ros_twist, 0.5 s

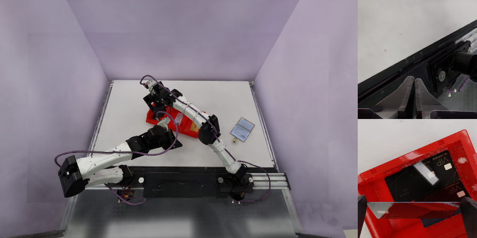R 439 156 148, 50 53 -68, 72 -69 0, 84. L 152 6 180, 42 -72 -55, -15 -65 74, 0. Camera -169 13 969, 52 0 -86, 0 -100 0

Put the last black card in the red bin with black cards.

right_twist: {linear: {x: 0.000, y: 0.001, z: -0.001}, angular: {x: 0.00, y: 0.00, z: 0.00}}
right_gripper: {position: 0.077}
left_twist: {linear: {x: 0.000, y: 0.001, z: -0.002}, angular: {x: 0.01, y: 0.00, z: 0.00}}
left_gripper: {position: 0.000}
